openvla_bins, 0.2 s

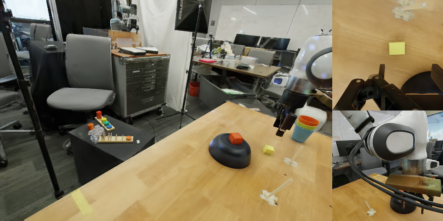R 444 79 646, -11 89 45, -42 37 -83, 68. Camera 440, 9 -89 -45

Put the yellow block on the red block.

128 128 128 128 128 127 208
